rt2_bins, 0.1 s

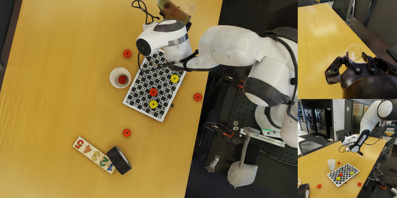R 514 -265 128, -25 -72 -65, -94 33 0, 53. Camera 488 219 1473, 3 -7 -100, -94 -35 0

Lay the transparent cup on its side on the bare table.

0 127 119 124 123 130 128 92
